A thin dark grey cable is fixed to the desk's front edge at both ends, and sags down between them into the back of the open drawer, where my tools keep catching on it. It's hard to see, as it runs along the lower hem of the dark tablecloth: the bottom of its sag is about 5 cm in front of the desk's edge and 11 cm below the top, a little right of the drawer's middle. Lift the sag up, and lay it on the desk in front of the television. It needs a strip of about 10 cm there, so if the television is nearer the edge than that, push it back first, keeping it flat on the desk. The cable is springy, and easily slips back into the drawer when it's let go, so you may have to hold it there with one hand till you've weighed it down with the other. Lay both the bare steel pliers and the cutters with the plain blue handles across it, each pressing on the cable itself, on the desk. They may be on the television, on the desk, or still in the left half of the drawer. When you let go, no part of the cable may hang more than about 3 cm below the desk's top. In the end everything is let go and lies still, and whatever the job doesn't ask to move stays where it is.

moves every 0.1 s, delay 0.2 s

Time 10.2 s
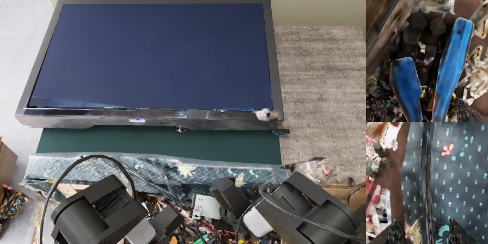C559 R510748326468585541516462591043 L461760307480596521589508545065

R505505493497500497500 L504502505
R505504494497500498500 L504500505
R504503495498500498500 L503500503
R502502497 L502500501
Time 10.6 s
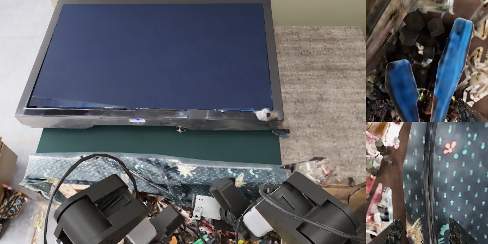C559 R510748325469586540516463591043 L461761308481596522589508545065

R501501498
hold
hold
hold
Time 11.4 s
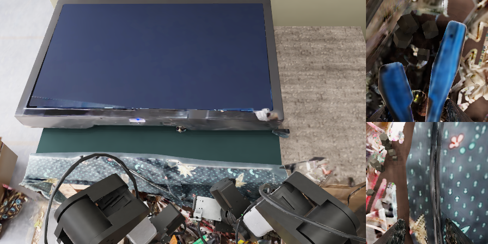C559 R511749324470587539515464592033 L461761309481596522589507545044

R499500504500500500488 L500500501500499500460
R499500504 L501500500500499500460
R499500504
R499499503
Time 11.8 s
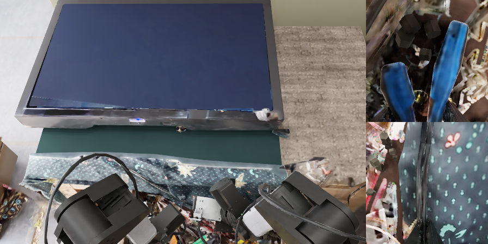C559 R511750324470587539515464592004 L461761309481596522589507545041

R502489497500501500496
R505479490499503499496
R508464482498503497496 L496486491498499501490
R511449477498503495496 L492472481497498503490
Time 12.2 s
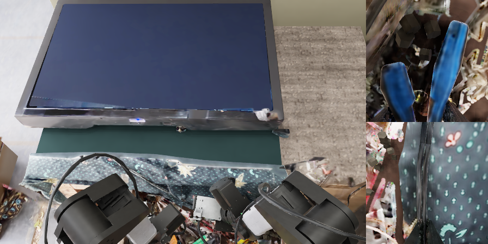C559 R511750325471588538515465592004 L461761309481596522589508545041

R507432482498502496496 L487454475495499504490
R505422488499502497496 L483440470494500506490
R501417507502501500496 L484433476493499505490
R496414522504500503496 L486431483492498504490
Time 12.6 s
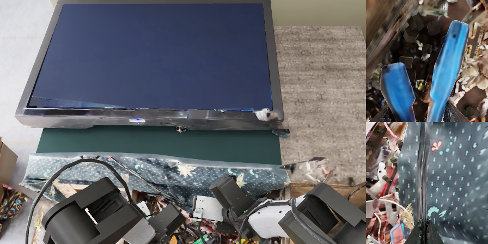C559 R511735320472589535513467594004 L461753307481596522588507547041

R503438540507502499496 L485426492490497503490
R514458556511506495496 L486420500488496502490
R511472565514506496496 L485426514487492500490
R506481570515506498496 L481436522486489500490
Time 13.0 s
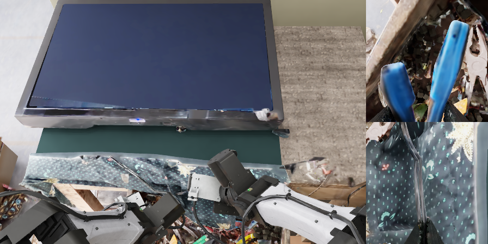C559 R509713328469587539515463592004 L462732307481596519587508548041

R500493561511503500496 L480451529485486499490
R494497553509500502496 L481461534484483498490
R491503546508499504496 L484474532485485498490
R490508542507498504496 L486480527487487498490
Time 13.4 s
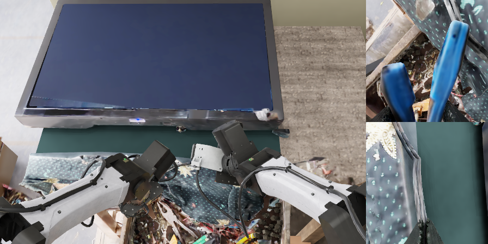C559 R512711347474584547519456588004 L461710323484598513579505562041

R492509532505499504496 L487483519492492499490
R495508524504500503496 L489484517497495500490
R494502514504499503496 L491489506498497501490
R493496510504499503496 L493494498497499501490
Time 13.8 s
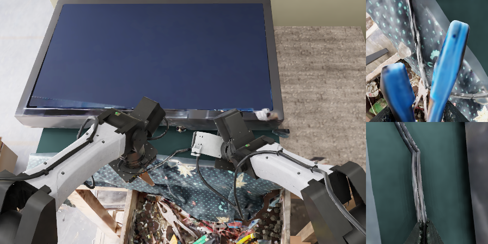C559 R513716357475583549519454587004 L459704338486599506570506572041

R493495508504499503496 L493498493496500501490
R493495508504499503496 L494498492496500501490
R493495508504499503496 L494498493496500501490
R493495508504499503496 L494498494497500501490
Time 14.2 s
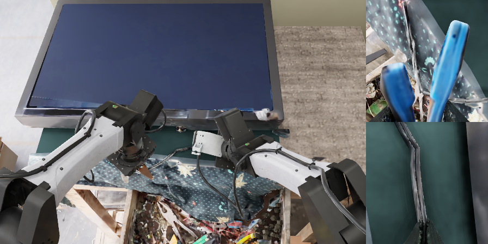C559 R513717358475583550520454587004 L458702341486599506568505573041

R493495508503499503496 L495498495
R494495507503499502496 L497498497
R494495505503499502496 L499498498
R494495504502499502496 L501498499
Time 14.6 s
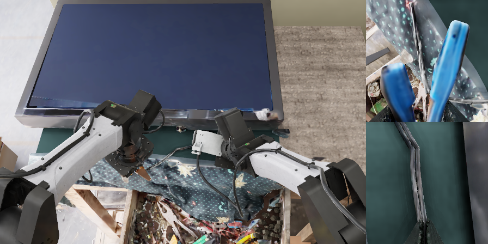C559 R513717359474583550520454586004 L457702340485599504568507573041

R495495504502499502496 L501498500
R495495504502499502496 L501498500
R495495503502499502496 L501498500
R495495503502499502496 L501498500
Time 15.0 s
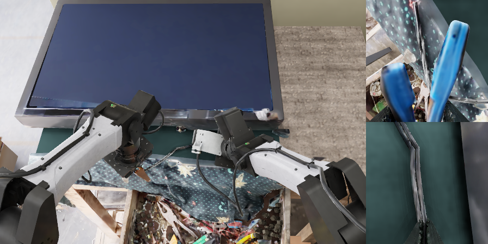C559 R513717360474582551520453586004 L456703339485599503568509573041

R496495503 L501498501
R496496504 L501498501
R497496503 L501498501
R497496503 L501498501
R497496503
R497496502
